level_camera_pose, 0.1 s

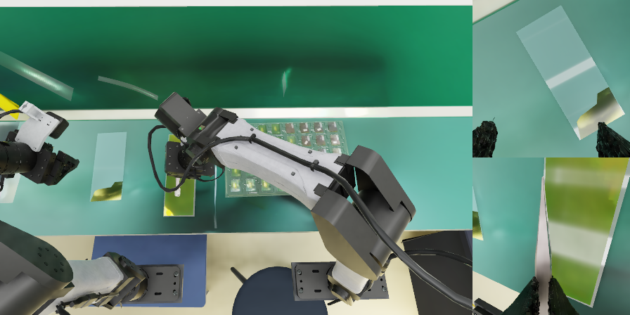R -126 634 212, -44 90 -1, 90 44 6, 9. L -376 591 231, 19 91 38, 88 1 -47, 71. Camera 722, 1 93 36, 100 -1 0
R469658303456590499590544506009 L406648308519591538588501453071

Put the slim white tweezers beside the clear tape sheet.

R456660301451587498587549503000 L398645307522589541588500453072
